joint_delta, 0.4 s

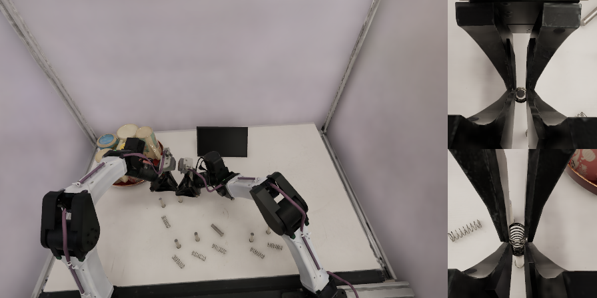R joints 36 129 83 24 -53 -17, 379 126 83, -1 97 -23, 100 1 -1, 14. L joints -8 111 86 -49 55 70, 380 131 117, 0 -83 -56, -100 -1 2, 15. Camera -105 -46 859, 66 -1 -75, -5 -100 -3

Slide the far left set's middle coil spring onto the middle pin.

R500514500499501495486 L499522505496500499498
